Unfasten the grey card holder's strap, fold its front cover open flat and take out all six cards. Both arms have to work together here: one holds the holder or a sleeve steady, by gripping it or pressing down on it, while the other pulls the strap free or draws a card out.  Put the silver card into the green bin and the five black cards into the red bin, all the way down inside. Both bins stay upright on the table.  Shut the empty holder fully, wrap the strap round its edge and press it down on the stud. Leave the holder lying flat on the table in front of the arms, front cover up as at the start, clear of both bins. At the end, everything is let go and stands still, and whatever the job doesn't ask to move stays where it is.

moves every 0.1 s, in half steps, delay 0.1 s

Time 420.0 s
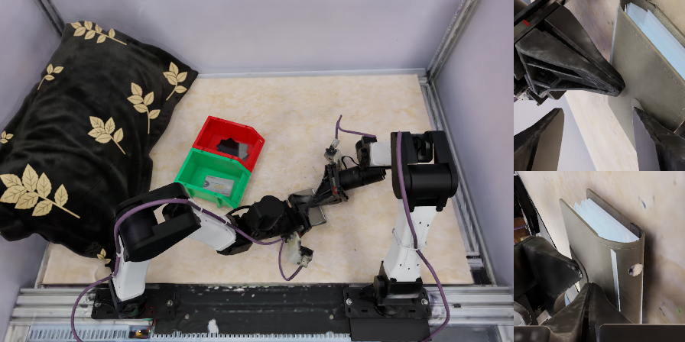C561 R528736355411545494545589501000 L527730351582545535459589483047

R503506499 L501512503
R503506499 L501512503
R503506499 L502512501
R503506499 L503512499
R503506499 L503512499
R503506499 L502512501
R503506499 L502512501
R503506499 L502512501
R503506499 L503512499
R503506499 L503512499
R503506499 L503512499
R503506499 L503512499
R503506499 L503512499
R503506499 L503512499
R503506499 L501512498
R503506499 L501516498
R503506499 L501522498
R503506499 L501526498
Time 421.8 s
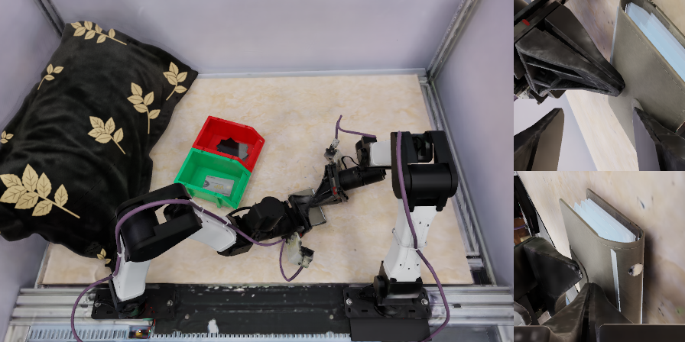C561 R528736355411545494545589501000 L527730351582544536459590483046

R503504499 L501530498
R503504499 L501530498
R501504498 L500530496
R501506498 L500530496498504503500
R502504497 L498530495497504505500
